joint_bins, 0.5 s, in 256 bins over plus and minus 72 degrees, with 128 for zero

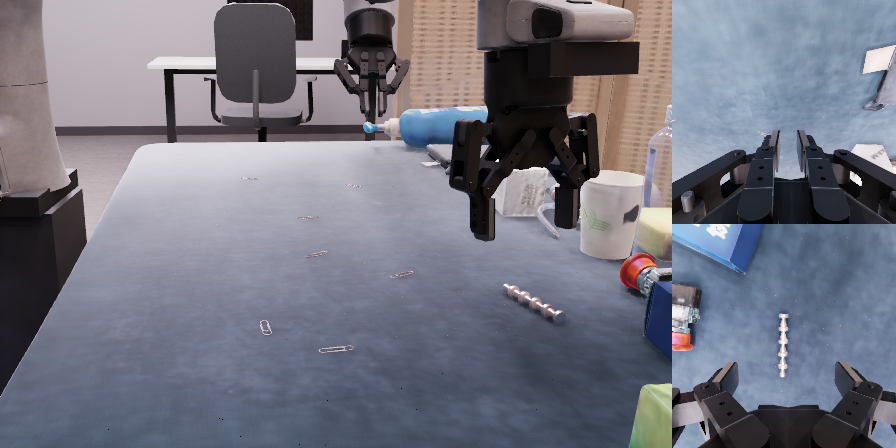R joints 7 28 6 -116 -16 144 48, 593 -129 74, 4 -11 -99, -92 -38 0, 85. L joints 32 30 1 -108 -32 114 -83, 515 462 107, 1 -56 -83, 100 1 0, 17. Camera 388 -736 258, 5 96 -29, 100 -5 2

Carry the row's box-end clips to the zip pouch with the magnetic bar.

128 128 128 128 128 128 128 255 128 128 128 128 128 128 128 50
